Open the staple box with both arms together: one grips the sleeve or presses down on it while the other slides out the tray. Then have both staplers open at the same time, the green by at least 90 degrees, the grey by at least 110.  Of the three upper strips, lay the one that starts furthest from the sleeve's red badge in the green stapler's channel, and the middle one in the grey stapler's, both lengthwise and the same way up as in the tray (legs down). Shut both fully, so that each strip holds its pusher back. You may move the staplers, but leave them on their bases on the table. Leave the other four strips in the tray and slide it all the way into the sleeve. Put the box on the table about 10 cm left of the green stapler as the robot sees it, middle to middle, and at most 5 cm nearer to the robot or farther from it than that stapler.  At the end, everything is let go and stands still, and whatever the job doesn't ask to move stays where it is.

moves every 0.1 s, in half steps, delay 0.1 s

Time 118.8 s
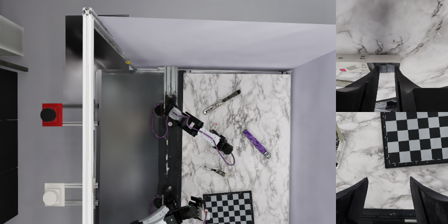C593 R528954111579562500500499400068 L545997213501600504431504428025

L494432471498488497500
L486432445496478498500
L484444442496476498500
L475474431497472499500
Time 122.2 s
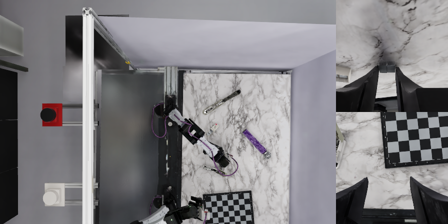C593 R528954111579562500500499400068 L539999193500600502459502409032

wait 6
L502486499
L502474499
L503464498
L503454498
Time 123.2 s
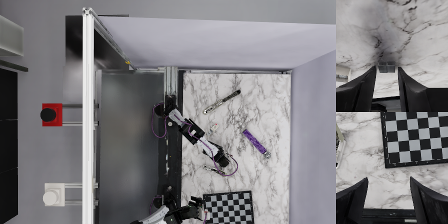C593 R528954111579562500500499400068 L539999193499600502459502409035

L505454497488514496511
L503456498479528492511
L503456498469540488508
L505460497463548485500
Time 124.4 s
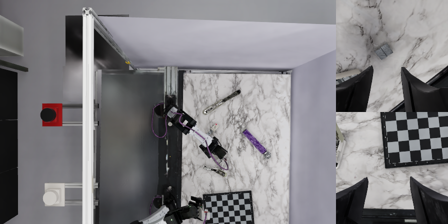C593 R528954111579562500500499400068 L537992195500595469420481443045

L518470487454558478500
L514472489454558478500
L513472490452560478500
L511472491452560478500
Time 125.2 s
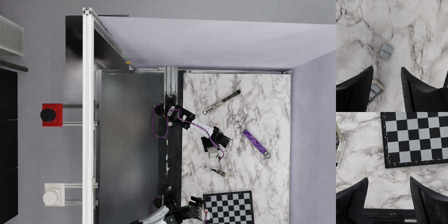C593 R528954111579562500500499400068 L539990196488580441402480492045

L492482498453560484500
L490490499454560486500
L491490496454558486500
L495486491453558484500
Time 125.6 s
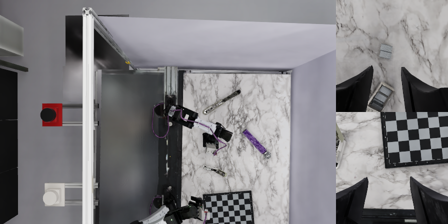C593 R528954111579562500500499400068 L539990198477570432403487520045

L493488485460542487500
L491490482470528492500
L489492481479516496500
L493490485483508499500
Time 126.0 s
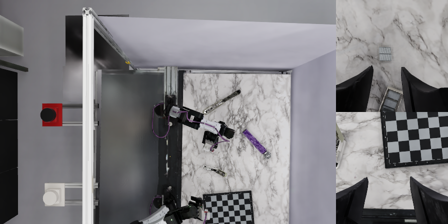C593 R528954111579562500500499400068 L539992197467563429408497540045

L495492487487504501500
L493494488488502503500
L493496488489502502500
L492498486489502502500
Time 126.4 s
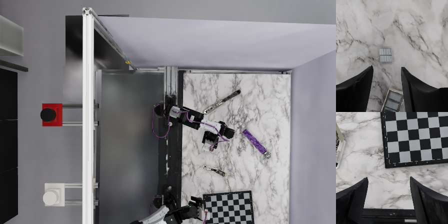C593 R528954111579562500500499400068 L539992197467562429409498541045

L492500486489502502500
L491500485490502503500
L492498486489502504500
L493498488489500504500
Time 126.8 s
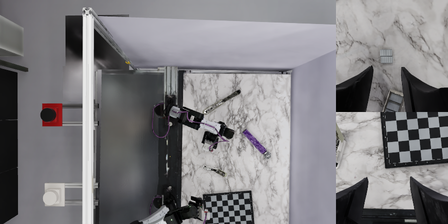C593 R528954111579562500500499400068 L539992196467562429409499541045

L491496489489500504500
L492494491490500503500
L492492491491500505500
L494490490491500505500
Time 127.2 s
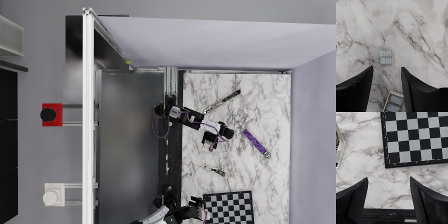C593 R528954111579562500500499400068 L539993196467562429409499541045

L493492492491500505500
L494494494495500503500
L496498498
hold
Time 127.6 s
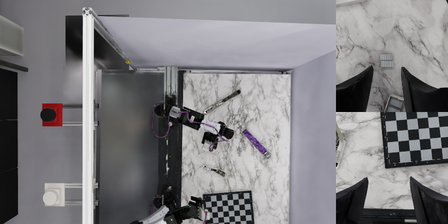C593 R528954111579562500500499400068 L538992195466559426409499541045

hold
hold
L499508498
L500516496
L500522493
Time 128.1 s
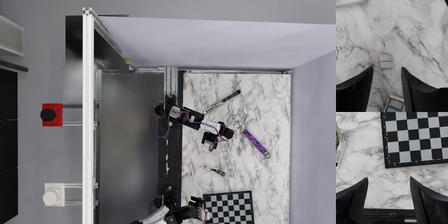C593 R528954111579562500500499400068 L538992195466558426409499541045

L503522489500502500500
L507516491
L507510491
L508504493
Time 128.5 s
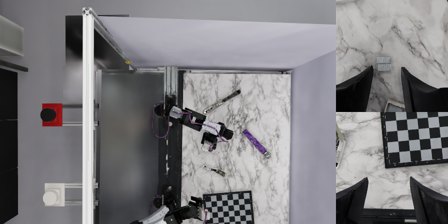C593 R528954111579562500500499400068 L537995194464558427409497542045

L507502491
L504502491
L502504492
L502506492
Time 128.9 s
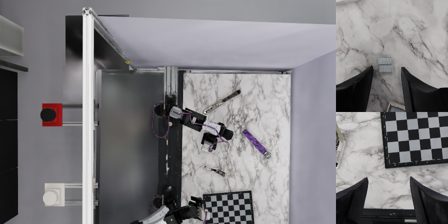C593 R528954111579562500500499400068 L537996193464558427410499543045

L503506493
L504506495
L503508498
L503508498
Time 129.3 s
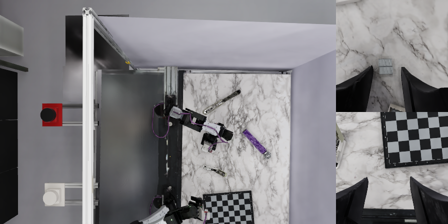C593 R528954111579562500500499400068 L537997193465558427410499543045

L503506498
L503504498
L503502498
L503500498
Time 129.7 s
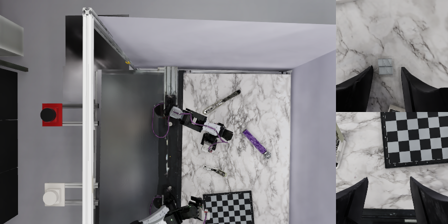C593 R528954111579562500500499400068 L537997193465558427410499543045

hold
hold
L502502499
L502504499
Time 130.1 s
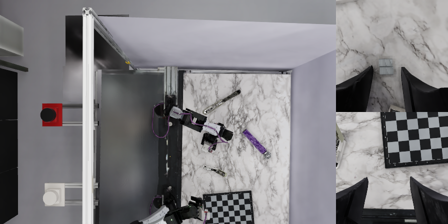C593 R528954111579562500500499400068 L538997193465558426409499542045

L502504499
hold
L500504500
L498504501
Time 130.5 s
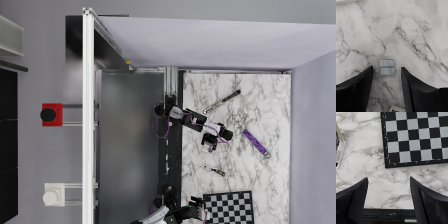C593 R528954111579562500500499400068 L538997192465557426409499542045

L499504503
L499504503
L499504503
L499504503
L499504503
L499504503
L499504503
L499504503
L499504503
L499504503
L499504503
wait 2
L499500503
L500498504
L499498503502500499471
L499498503502500499471
L500498504502500499479
L500498504502500499495
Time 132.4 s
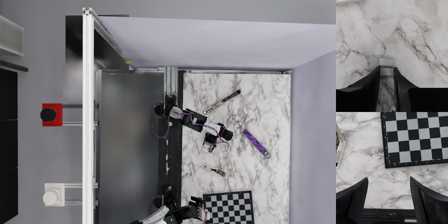C593 R528954111579562500500499400068 L538997192465557426409499542021

L500498504502500499495
L500498504502500499495
L500498504502500499505
L500498504
L500498504
L500498504
L499498503
hold
L499488503
L499478503
L503446524501482502500
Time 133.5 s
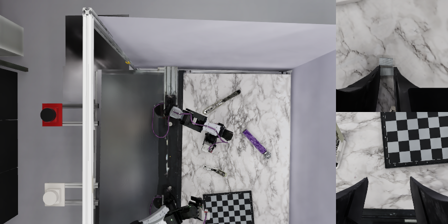C593 R528954111579562500500499400068 L537997193465558426409499542021

L510412543499466505500
L514404559496456505500
L521410569492452507500
L513438564493458509500
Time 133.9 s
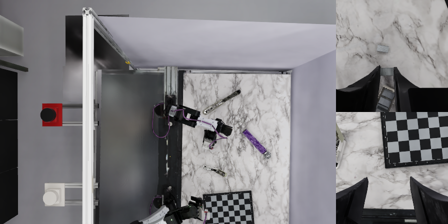C593 R528954111579562500500499400068 L539988201476560424404499529021

L503460568493460516500
L504464570492462514500
L508464568490464511500
L511462568490464506500
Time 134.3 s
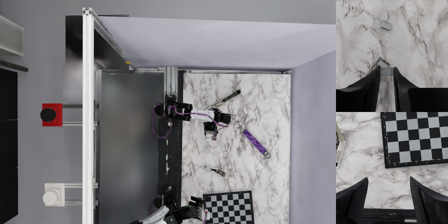C593 R528954111579562500500499400068 L540983216491560420400492505021

L509466569490464506500
L507468566489466504500
L511472568489466502500
L512474570488466500500
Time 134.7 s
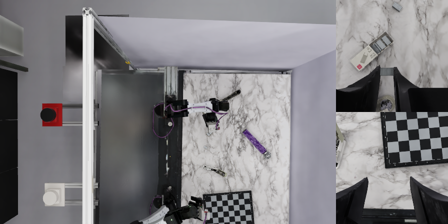C593 R528954111579562500500499400068 L541981228503560420402488487021

L512476567490468499500
L514480571490468499500
L516484570492468498500
L521486567492470495500
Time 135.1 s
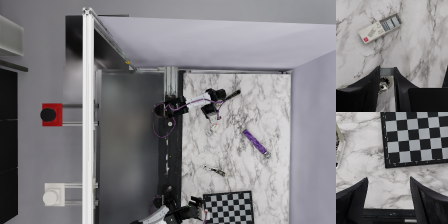C593 R528954111579562500500499400068 L541980241516560421406484469021

L522486548492478495500
L524494537494482494500
L526498531494484494500
L526502531496484493500
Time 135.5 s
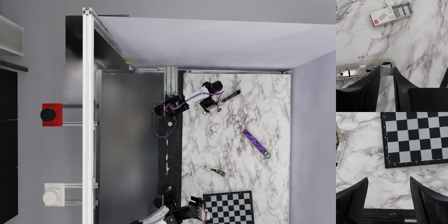C593 R528954111579562500500499400068 L541980249525559423412481457021

L527504530496484493500
L528504527498486492500
L528504523498488492500
L527504521496488493500
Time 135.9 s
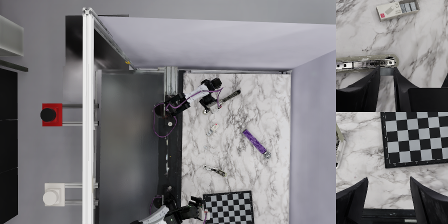C593 R528954111579562500500499400068 L542981253529559425415481452021

L524504521496488493500
L524506521496486493500
L524502516496488493500
L522500510496492493500
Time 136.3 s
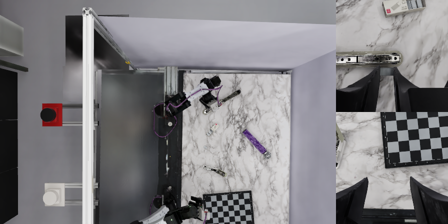C593 R528954111579562500500499400068 L542983256533560427417481448021

L522498505496494493500
L521498504494494494500
L521498504496494493500
L521496504496494493500
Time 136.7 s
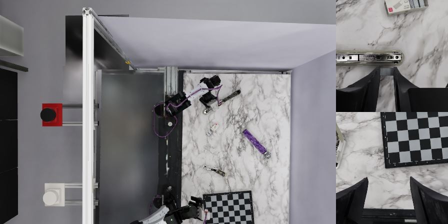C593 R528954111579562500500499400068 L543983256533560427417481447021

L518496503496496493500
L514494501494496494500
L511494498495498496500
L509492495495498496500
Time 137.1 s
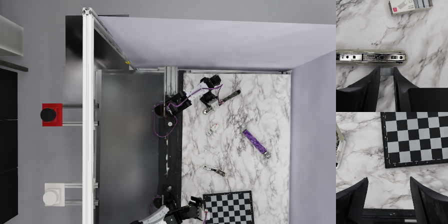C593 R528954111579562500500499400068 L544984257535559427418482446021

L505492497
L502494496
L501496497
hold
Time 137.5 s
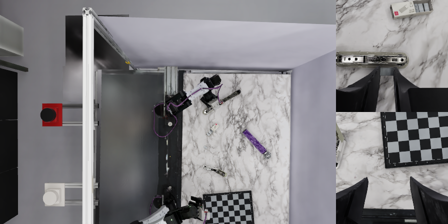C593 R528954111579562500500499400068 L545983257536557426418482445021

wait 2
L500498488500502500500
L500498477
L500500469502504499500
L499500468
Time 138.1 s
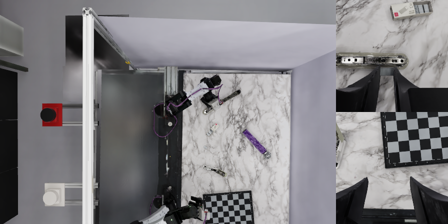C593 R528954111579562500500499400068 L545983256536557426418481446021

L501498474
L502500485
L501506490
L500510493
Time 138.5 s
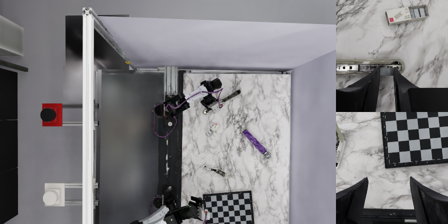C593 R528954111579562500500499400068 L545983252535557426418482446021

L499516494
L500516496
L500514496
L500510496
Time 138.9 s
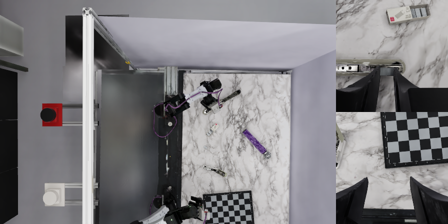C593 R528954111579562500500499400068 L545984252536557427418482446021

L499508494
L496508493
L496508493
L496508493
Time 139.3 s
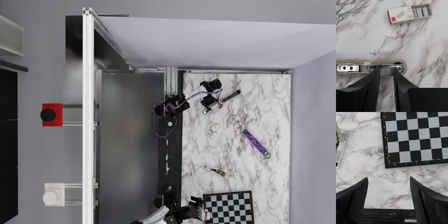C593 R528954111579562500500499400068 L546985252537557427418483446021

L497506495
L498504497
hold
hold
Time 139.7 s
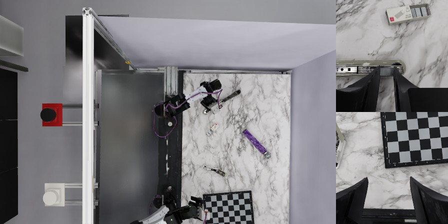C593 R528954111579562500500499400068 L545985251536557426417483446021

L500504500
L500506500
L502508499
L501506497
L502506499
L502506499
